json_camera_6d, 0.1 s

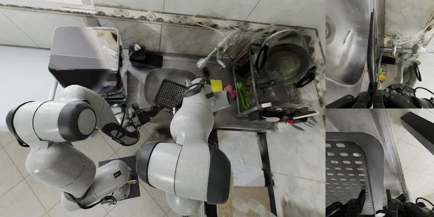R 84 7 945, -63 16 76, -34 83 -45, 40. L -2 -11 951, 82 -47 33, 11 -43 -90, 4. Camera 1014, 8 -26 -96
{"right": {"position": [0.084, 0.007, 0.945], "rotation": [0.703, 0.541, 0.461, -0.339, 0.825, -0.452], "gripper": 0.040}, "left": {"position": [-0.002, -0.011, 0.951], "rotation": [-0.563, -0.769, 0.302, 0.109, -0.432, -0.895], "gripper": 0.004}}

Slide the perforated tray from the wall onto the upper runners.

{"right": {"position": [0.085, 0.006, 0.945], "rotation": [0.705, 0.542, 0.457, -0.343, 0.825, -0.450], "gripper": 0.040}, "left": {"position": [-0.003, -0.011, 0.953], "rotation": [-0.567, -0.766, 0.302, 0.109, -0.433, -0.895], "gripper": 0.000}}
